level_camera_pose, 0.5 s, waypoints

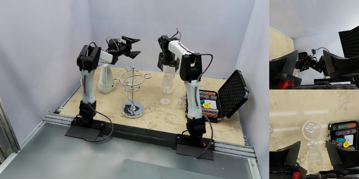R 230 658 1239, 26 81 53, 94 -8 -33, 88. L 22 540 1357, 75 -12 65, -5 -99 -12, 87. Camera 859, 0 55 83, 100 0 0
R558664560526581553594492467088 L506635589575488565495401488087

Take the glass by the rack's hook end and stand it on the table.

R555651562524574563593499464088 L506635589575489565495401488088
